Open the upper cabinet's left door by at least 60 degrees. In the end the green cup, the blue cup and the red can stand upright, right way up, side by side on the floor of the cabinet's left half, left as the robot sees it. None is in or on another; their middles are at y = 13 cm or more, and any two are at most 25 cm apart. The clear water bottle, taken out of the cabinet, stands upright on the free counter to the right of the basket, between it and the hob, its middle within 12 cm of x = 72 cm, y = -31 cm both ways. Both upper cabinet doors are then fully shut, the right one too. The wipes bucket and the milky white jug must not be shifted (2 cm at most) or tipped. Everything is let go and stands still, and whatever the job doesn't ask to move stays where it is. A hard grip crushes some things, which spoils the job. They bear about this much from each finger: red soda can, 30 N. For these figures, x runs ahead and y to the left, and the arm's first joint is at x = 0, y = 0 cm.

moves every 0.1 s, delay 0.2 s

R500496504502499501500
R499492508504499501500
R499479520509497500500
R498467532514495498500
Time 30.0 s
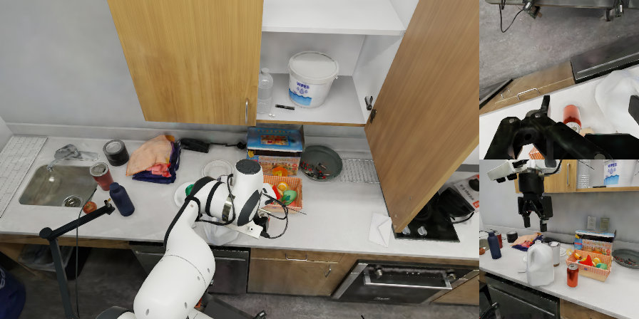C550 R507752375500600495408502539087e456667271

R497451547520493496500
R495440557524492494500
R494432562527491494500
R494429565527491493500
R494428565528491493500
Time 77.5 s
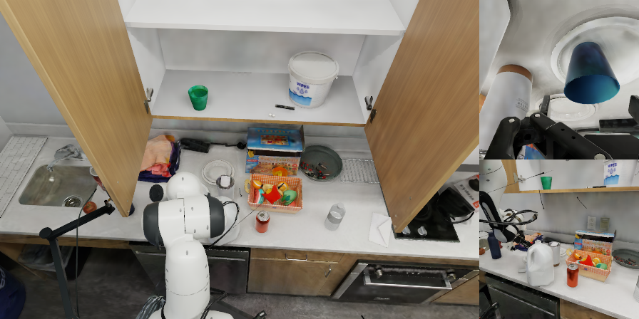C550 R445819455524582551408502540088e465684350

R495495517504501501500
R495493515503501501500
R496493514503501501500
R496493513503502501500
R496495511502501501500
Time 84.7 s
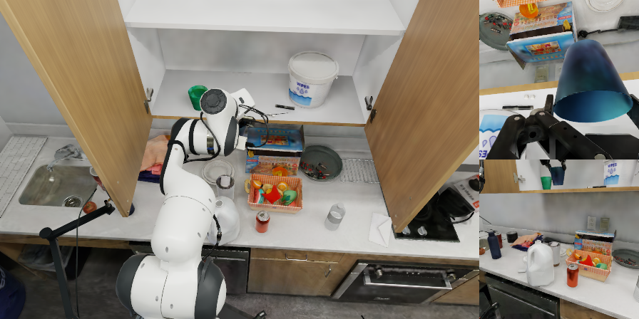C550 R500692456516578560403501525081e468663304

R466509585495488502490
R460517591495488502490
R461519591495489502490
R471525574495492501490
R480530558496494501490
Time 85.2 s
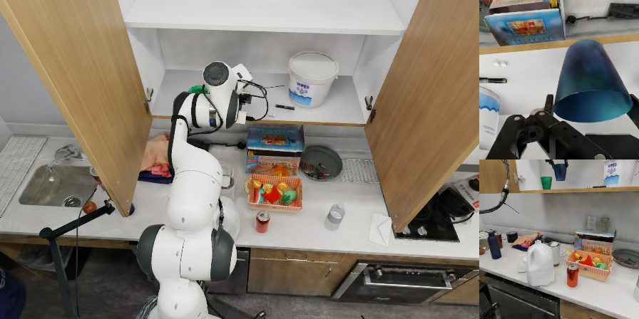C550 R492691482509579561401500515081e472669324

R487528537496496501490
R490523521497497501490
R491512509497498501490
R490504502498498500490
R490502499498498500490
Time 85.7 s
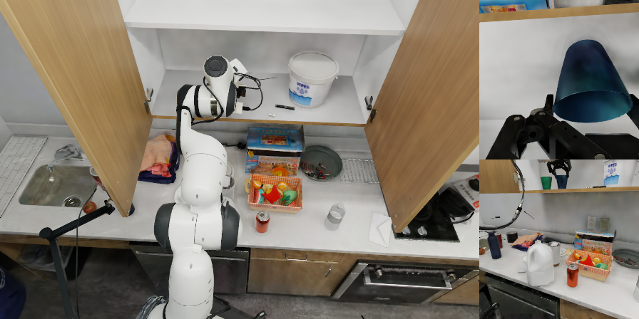C550 R490700497507580560401500512081e475678342

R489504499497498500490
R489504498497498501490
R490505498497498501490
R491505498497498501490
R494503498
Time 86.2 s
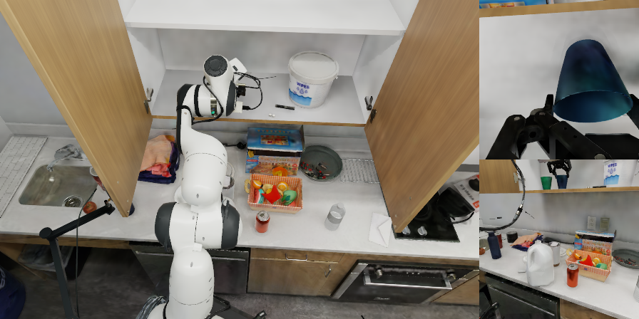C550 R489700498507580560401500511081e475678342

R497502498
R499502499
hold
hold
hold
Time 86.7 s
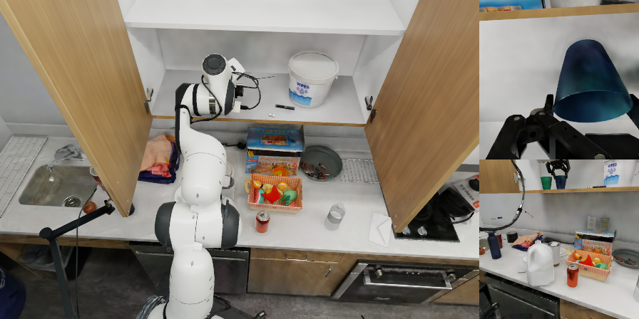C550 R487701497506581559401499510081e475679343

R500496496500500500514
R499490492500500500507
R501478477500500500507
R503467463500501500500
R513467441500503500500
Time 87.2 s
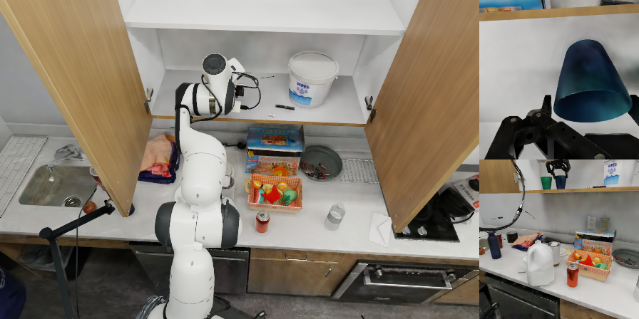C550 R487700497506581558401499510088e475677341

R522473423500505500500
R530487408499507500500
R535499400499508500500
R536521404500509500500
R535538412501509501500
